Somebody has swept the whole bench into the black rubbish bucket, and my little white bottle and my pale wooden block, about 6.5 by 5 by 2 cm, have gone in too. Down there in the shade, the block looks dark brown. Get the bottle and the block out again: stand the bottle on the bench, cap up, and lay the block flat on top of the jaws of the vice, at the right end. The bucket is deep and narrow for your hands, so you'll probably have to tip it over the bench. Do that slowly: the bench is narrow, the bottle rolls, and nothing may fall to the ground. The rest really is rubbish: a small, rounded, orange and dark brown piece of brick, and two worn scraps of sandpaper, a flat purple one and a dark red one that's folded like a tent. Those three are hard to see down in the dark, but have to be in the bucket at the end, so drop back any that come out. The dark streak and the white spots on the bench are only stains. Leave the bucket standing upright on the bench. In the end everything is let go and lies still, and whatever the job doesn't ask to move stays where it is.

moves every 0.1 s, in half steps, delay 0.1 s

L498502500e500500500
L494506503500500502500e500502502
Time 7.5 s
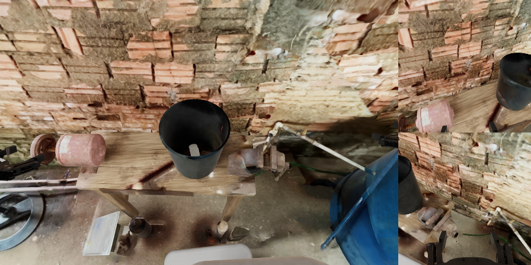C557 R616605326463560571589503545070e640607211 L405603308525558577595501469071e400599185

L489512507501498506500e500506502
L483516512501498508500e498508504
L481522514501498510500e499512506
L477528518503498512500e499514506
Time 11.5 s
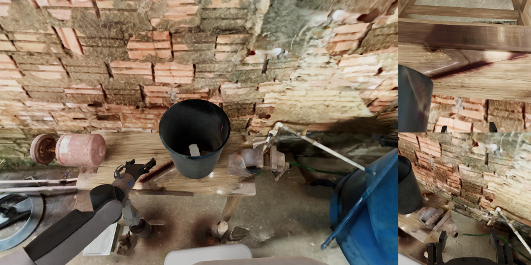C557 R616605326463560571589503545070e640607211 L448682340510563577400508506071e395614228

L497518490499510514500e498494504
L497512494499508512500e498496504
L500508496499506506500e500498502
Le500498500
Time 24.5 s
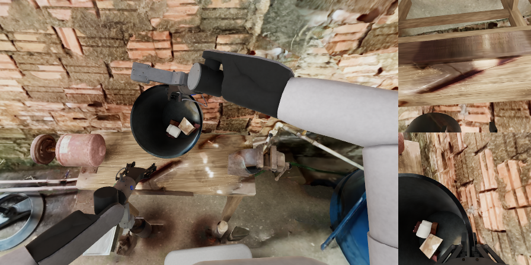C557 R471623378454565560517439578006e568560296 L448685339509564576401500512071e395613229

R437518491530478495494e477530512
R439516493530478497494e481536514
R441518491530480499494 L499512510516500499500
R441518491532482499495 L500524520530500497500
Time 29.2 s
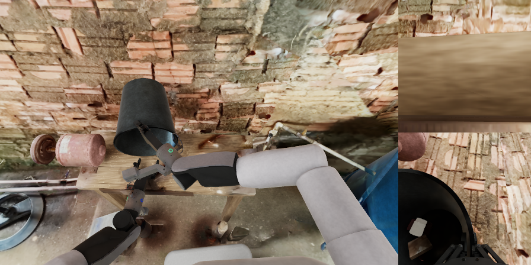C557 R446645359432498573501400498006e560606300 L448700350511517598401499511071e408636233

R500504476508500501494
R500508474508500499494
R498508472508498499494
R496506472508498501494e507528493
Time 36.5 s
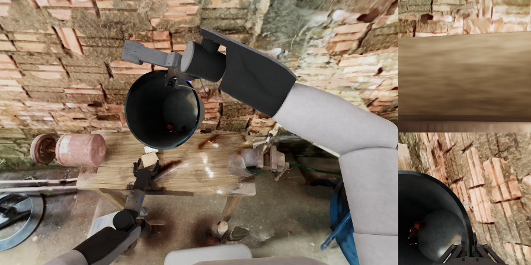C557 R477611379461569561528446579006e573577301 L448700350511517598401499511071e408636233

R558572503472508504495e536498499
R575582504467512509495e546498496
R585584503463516513495e552498495
R595582504461520515495e556500493
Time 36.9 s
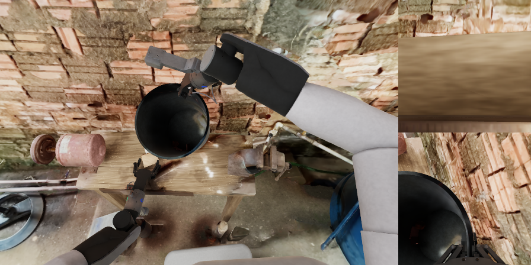C557 R486625378459578547535465587006e579577301 L448700350511517598401499511071e408636233

R595574504461522517495e553500491
R591562502464524519495e553500489
R583550503470524521495e549500488
R571538504475522518495e543500488
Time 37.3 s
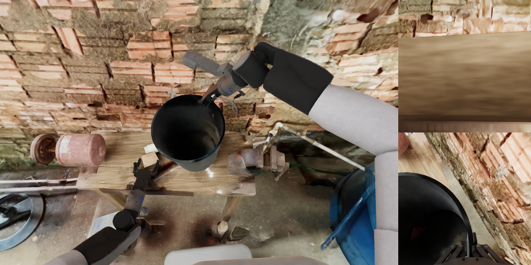C557 R505640377452582531553499585006e590577299 L448700350511517598401499511071e408636233

R557528505481518514495e531500491
R534516503487512511495e520500494
R516504501494506505495e510500497
R504500500
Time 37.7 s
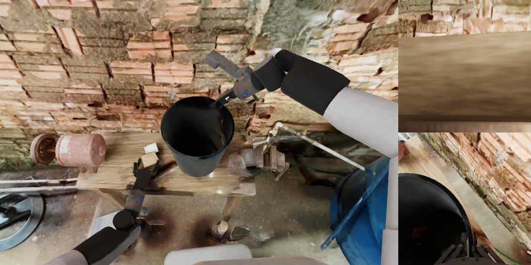C557 R513644378450582528560510580006e595577298 L448700350511517598401499511071e408636233

hold
R498498496
R498500496
R498500496
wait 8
R500514500 L498490482
R500526500 L495478464
R502532500500500500505 L496472458496502500500
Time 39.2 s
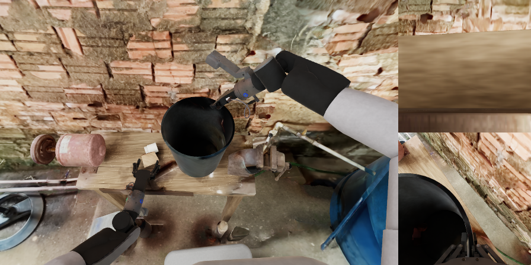C557 R512645378449582527560511579006e595577298 L447698347511517598401499511071e406633231

R502532502 L499470462492502501500
R504522502502500500514 L500462478482500502500
R504516502500500498510 L503456490472500502500
R506512499500500498521 L505442506470502503500
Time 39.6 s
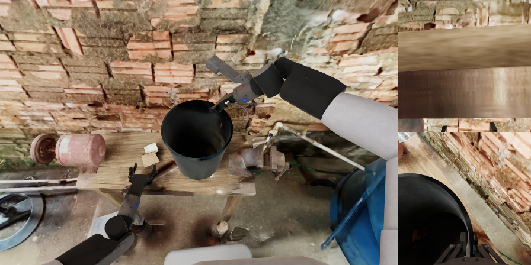C557 R512649378448581527559512580016e595579298 L447693342510531594401500511071e400624228

R504510502500500496514 L503440510468502503500
R506510501502500496524 L501448516468500503500
R506510501502500496516 L500458520468500505500
R506480499500500498515 L496466524468500505500
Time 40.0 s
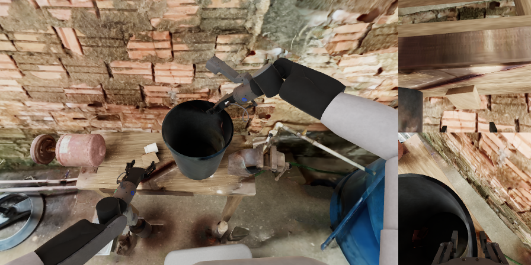C557 R512649378448581527559511580042e595579298 L446687343509556582401500511071e396616229

R504448502500500498507 L494470527468498503500
R503454506 L498478520484498501500
R501456506502502500506 L498478520486500501500
R500458500500500500505 L495492512476500502500
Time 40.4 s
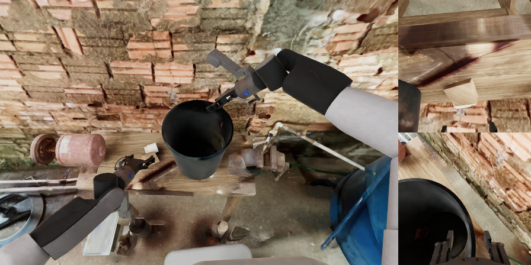C557 R513642377449582527560511579051e595576297 L445684345507571570401500510071e397615235

R498450502 L496480522482498502500
R500470504 L499486516492498501500
R500488504 L497488514482498502500
L495490514468498503500
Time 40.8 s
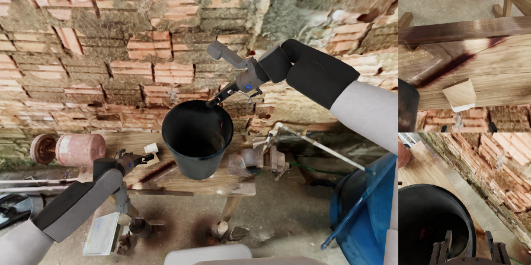C557 R512636378448581527559511580054e595573297 L444683346505581558400500509071e399616242

L496476528470498503500
L496478524476498502500
L496482520482500502500
L497490514490500501500e509478533
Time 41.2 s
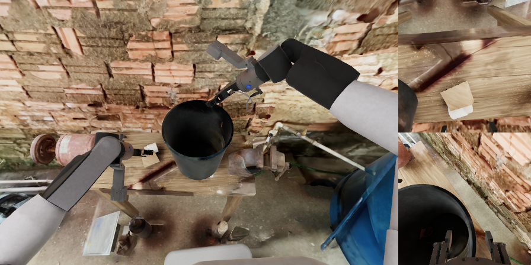C557 R512636378448581527559511580054e595573297 L443680350504591542400500508071e404616252

L499494510490498501500e507472532
L497494508486500503500
L495490512486500503500
L499492510486498501500
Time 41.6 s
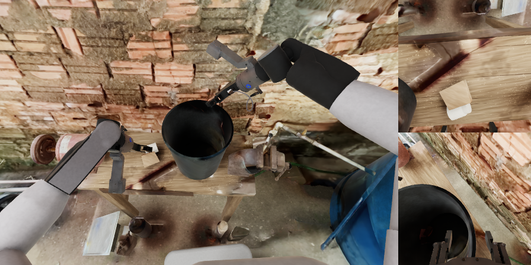C557 R512635378449581527559511580054e595573297 L443679351503594533400500507071e406612259

L497492510486498501500e513466535
L499494508494500501500e506468522
Re498490498 L495494506
Re498490498
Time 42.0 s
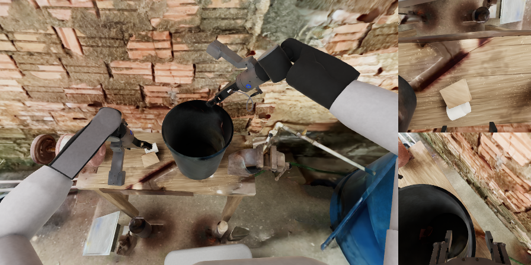C557 R513636378449582527560511580054e595573297 L442678352502596528400500506071e408609264

hold
hold
hold
hold
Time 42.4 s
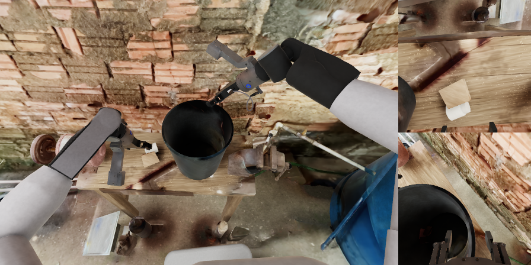C557 R512635378449581527559511580054e595572296 L442678352502596528400500507071e408609264

hold
hold
hold
R508496501e508498497
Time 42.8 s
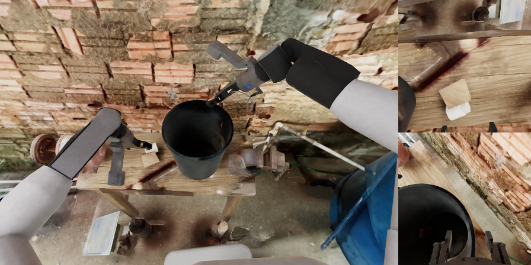C557 R513636378449582527560511580054e596572296 L442678352502596528400500507071e408609263

R535484505502502500500e525496490
R575470511506506499500e552494477
R609456511508508501500e575492463
R635448506508508503500e590494450
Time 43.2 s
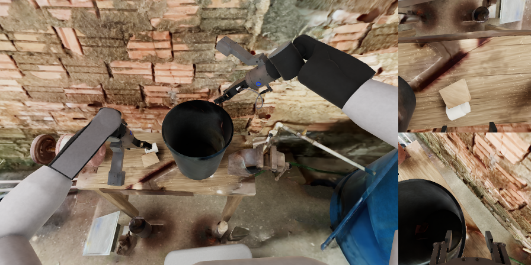C557 R525631379450581531561508579054e604571292 L442678352502596528400500507071e408609263

R652440499510510503500e599498437
R662440488510510503500e602506423
R662442474510510505500e601514413
R659448464510512505500e594522405
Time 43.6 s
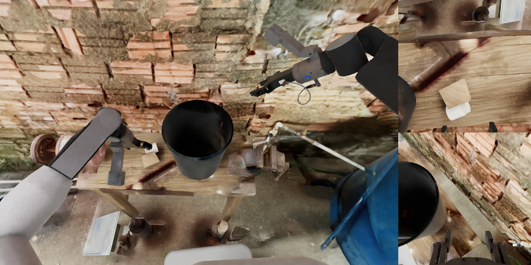C557 R556620377450577539565504576054e622572278 L442678352502596528400500507071e408609263

R649456455510512505500e584530402
R632464450511512507500e570536404
R612474448508512505500e554538411
R590482452508510503500e540536424
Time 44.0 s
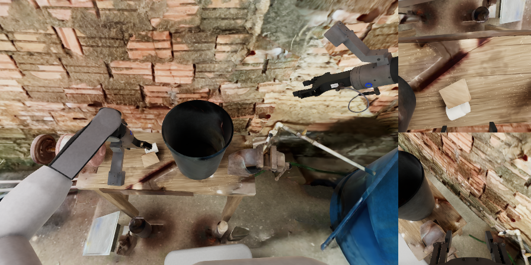C557 R583613367452573548571501570054e636578261 L442678352502596528400500507071e408609263

R563488462506506503500e527530443
R538494477e515520467
R515496491e505508486
R504498498
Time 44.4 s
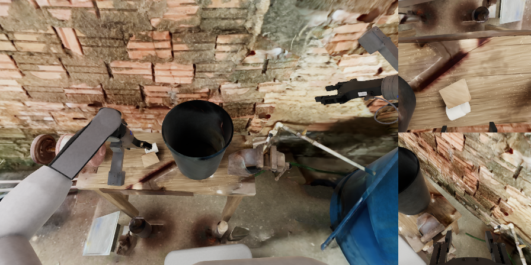C557 R592611362452571551573500569054e640582253 L442678352502596528400500507071e408609263

hold
hold
hold
L504506502492490499500
L506512503484478497500
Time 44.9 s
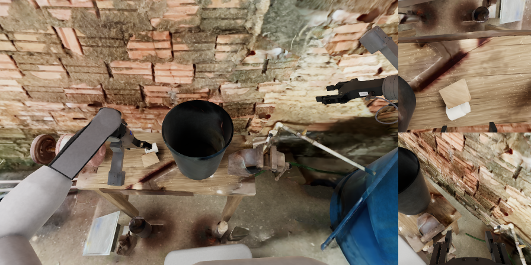C557 R592611362452571551573500569054e641582252 L442679352502597525400501504071e410608265

L509512509482474498500
L507512509482474500500e532468543
L507512509482474500500e534464543
L499510510484474501500
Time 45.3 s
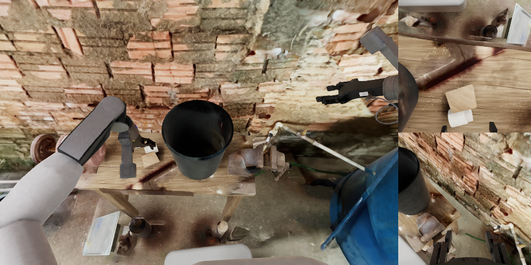C557 R592611362452571551573500569054e641582252 L445682353501599512401503484071e416605273

L501510510486476499500
L505510508486480499500
L505508506488484499500e535474531
L505508506490484499500e535470529
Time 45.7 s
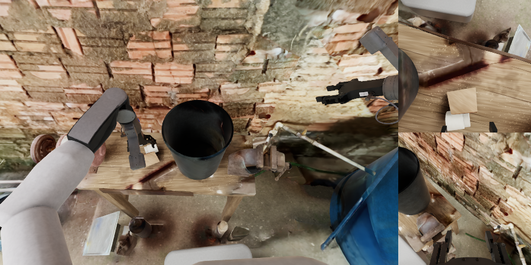C557 R592611362452571551573500569054e641582252 L447684354503600502405503469071e423602279

L493506507490484503500
L499506506488484501500
L502506504492490499500
L502504502
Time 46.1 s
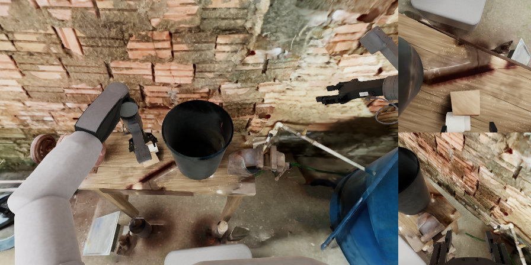C557 R592611362452571551573500569054e641582252 L447685355502600496408500460071e428600283

Le506488505
Le504486504
L494500501
hold
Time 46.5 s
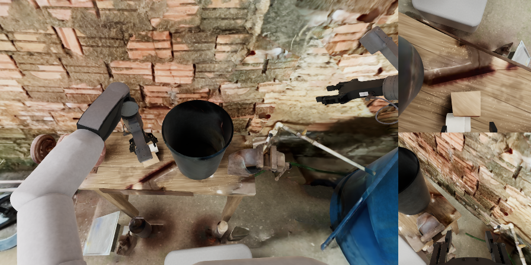C557 R592611362452571551573500569054e641582252 L447685355502600495408500460071e430599284

hold
hold
hold
hold
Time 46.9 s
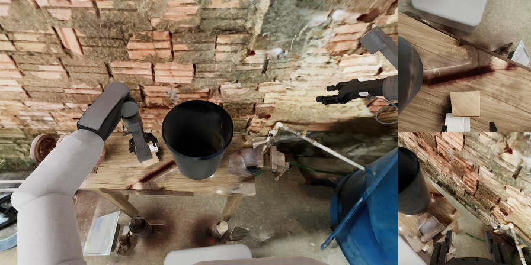C557 R592611362452571551573500569054e641582252 L447685355502600495409500460071e430599284

hold
hold
L504522496500498502500
L505540492
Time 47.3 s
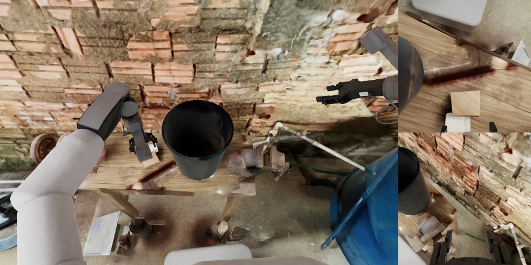C557 R592611362452571551573500569054e641582252 L447686355502600495409500459071e430599284

L505538488
L503532490500498500500
L501530494e502496502
L499530492e504494504
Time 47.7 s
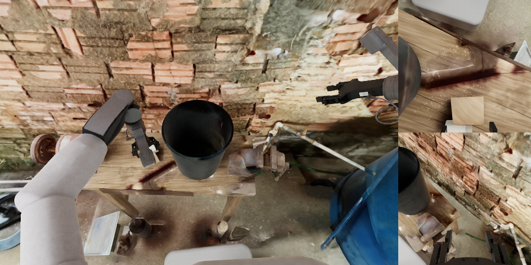C557 R592611362452571551573500569054e641582252 L448693354503600496409501458071e430601284

L494518495
L498514498
L500514498
L500514498
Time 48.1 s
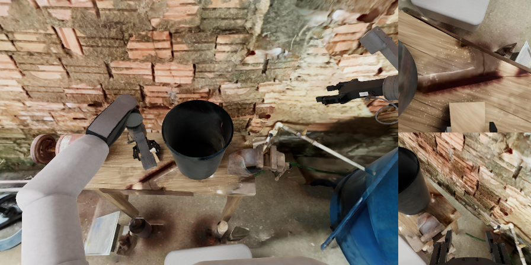C557 R592611362452571551573500569054e641582252 L448696353502600496409500458071e431601284

L498514498
L498514498
L500514496
L500512496
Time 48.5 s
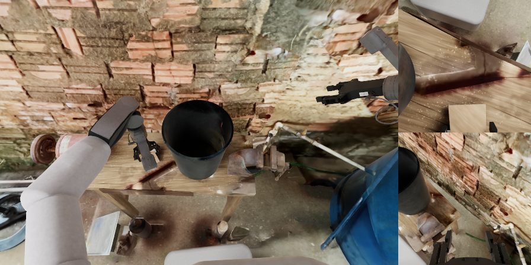C557 R592611362452571551573500569054e641582252 L448698353502600496409500458071e432602284

L500508498500500500460
L498504500500500500460
L498502500500500502460
L498502498500500502460
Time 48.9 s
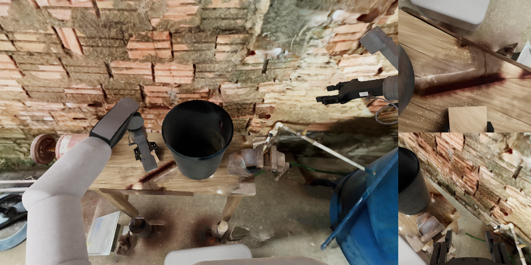C557 R592611362452571551573500569054e641582252 L448699353502600496409500458061e432603284

L500502498500500500460
hold
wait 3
L499468490502498498490
L498436480503496494490
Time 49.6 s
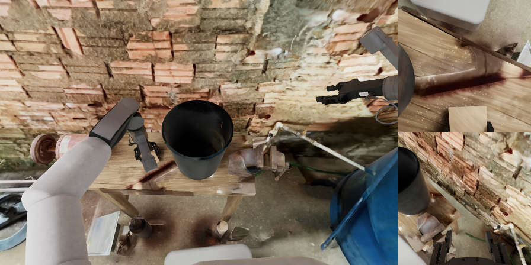C557 R592611362452571551573500569054e641582252 L448698352502600496409500457061e428601282

L498406474511492483490
L499394468516490475490
L499390462515486471490
L505388461515486467490
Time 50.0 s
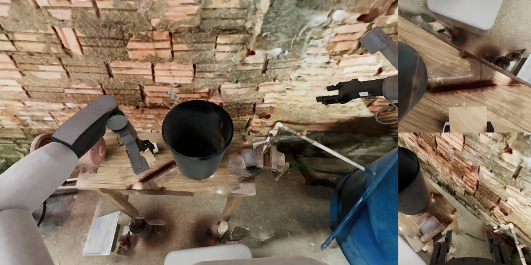C557 R592611362452571551573500569054e641582252 L447682346515599503413514452061e413593272

L507390463515486467490
L511392465513484467490
L517398468511484467490
L522402472509484467490
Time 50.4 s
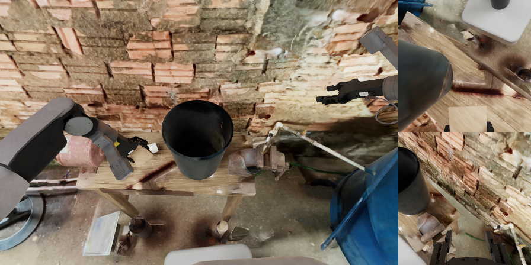C557 R592611362452571551573500569054e641582252 L450661338537592514426538445061e400588254

L530406477507484465490
L534410481505484465490
L543418484501482468490
L551422486499482468490
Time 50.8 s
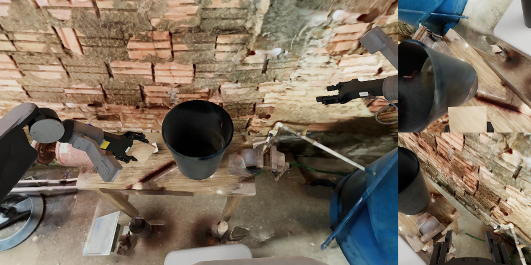C557 R592611362452571551573500569054e641582252 L457642332558578523448558437061e394587241

L561428489495482468490
L566434492491480471490
L568448496492482475490
L566456498492484479490
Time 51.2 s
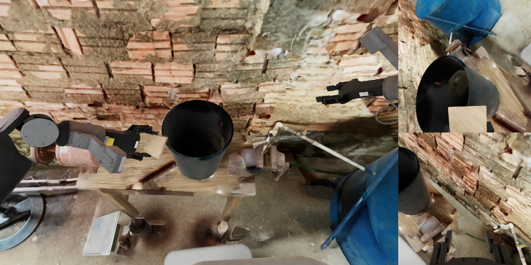C557 R592611362452571551573500569054e641582252 L470629331570565528471562427061e393587237

L554468497493486485490
L558472499491486487490
L568474502489486485490
L568474500489488487490
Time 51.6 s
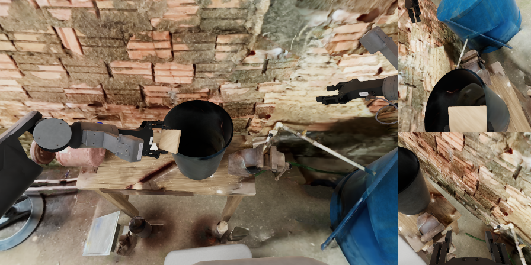C557 R592611362452571551573500569054e641582252 L482624331574559532488559420061e393587239

L568482500487486489490
L573484504487486489490
L576486501487488489490
L576492501485486491490
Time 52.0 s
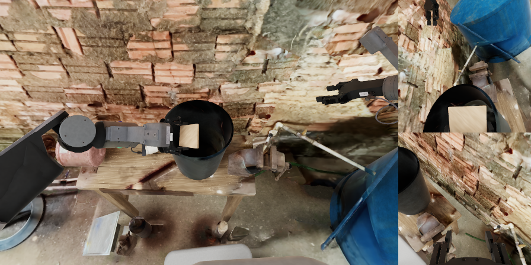C557 R592611362452571551573500569054e641582252 L496621332575556535502550414061e396586245

L576498501485486493490
L578498501486488495490
L550498500492494497490
L552502499492494497490
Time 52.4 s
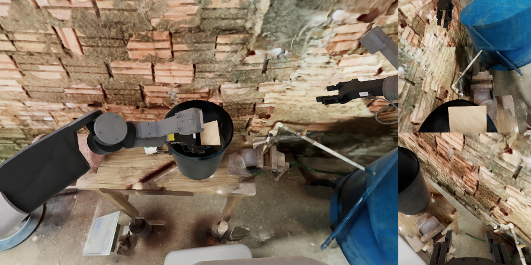C557 R592611362452571551573500569054e641582252 L509621332574557536512541410061e400585255

L563508507486486497490
L579510503484488497490
L550504502492494499490
L547510504492494499490e530516540
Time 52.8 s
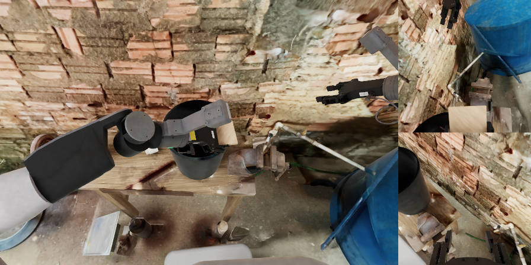C557 R592611362452571551573500569054e641582252 L519623334572559537520533408061e405585263

L557518509486488499490e543522552
L575524504484488499490
L549512504492494499490
L545518504492496499490
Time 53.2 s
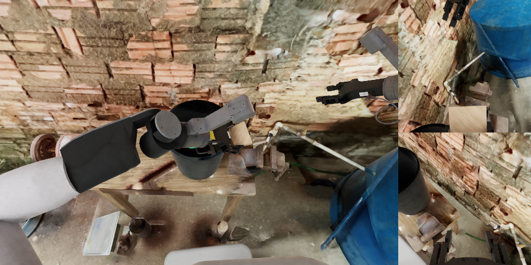C557 R592611362452571551573500569054e641582252 L530627335569562537528524407061e413589272

L553528511486490501490
L567536506484490501490
L545520504492494501490
L539526505492494503490
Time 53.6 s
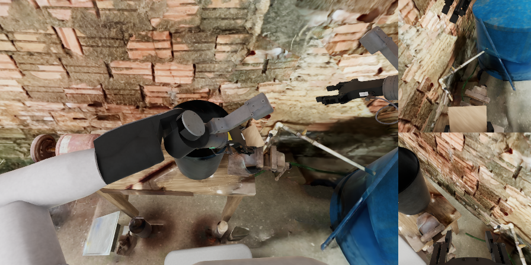C557 R592611362452571551573500569054e641582252 L540633336566566536533516407061e423592280

L545538512490490503490
L557548509486492503490
L537530505490496501490
L531532507494494503490e537524515
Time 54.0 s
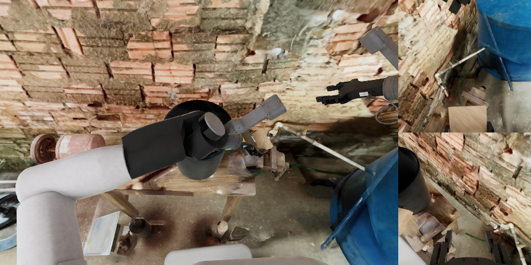C557 R592611362452571551573500569054e641582252 L549642338563570534538510408061e433597286

L535548515492492503490
L549558508488494503490
L529536508492494503490
L525538508494496503490
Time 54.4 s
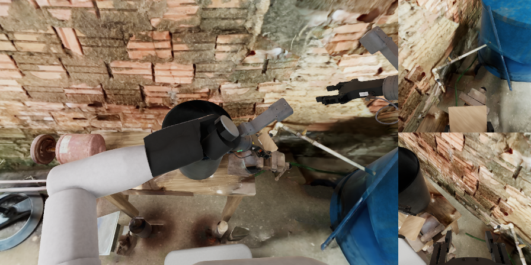C557 R592611362452571551573500569054e641582252 L555650340560573533543506410061e441601288

L527552516492494503490
L531562513490494505490
L523542508494494503490
L517532509496496502490
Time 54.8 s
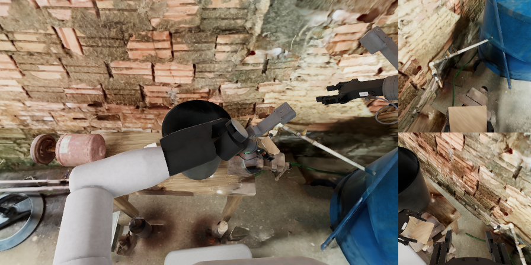C557 R592611362452571551573500569054e641582252 L560661343556576532547502412061e449605290

L515532509
L513530509496498502490
L510526505
L510520505498498500490
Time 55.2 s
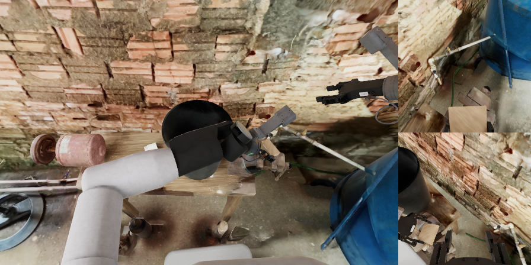C557 R592611362452571551573500569054e641582252 L562666345555578531548501412061e453607290

L508516503
L506512503498498502490
L506508501
L506506501
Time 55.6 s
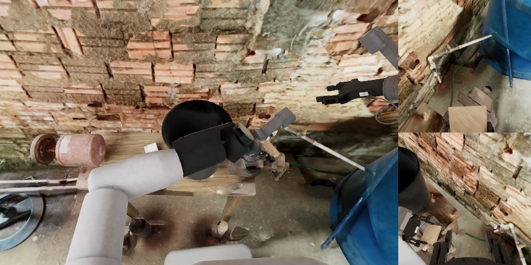C557 R592611362452571551573500569054e641582252 L563670345554578531549500413061e456608290

L504508504
L506508503
L506506501498498500490
L504502502
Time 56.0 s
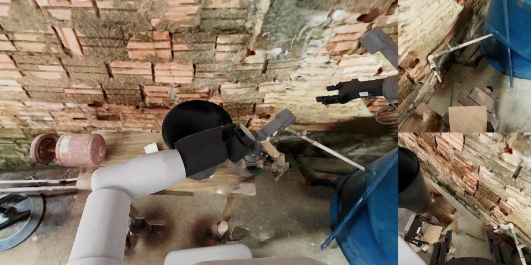C557 R592611362452571551573500569054e641582252 L564672346553579531550500413061e457609290

hold
hold
L502496500
L502496500
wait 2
L502508500
L504514500
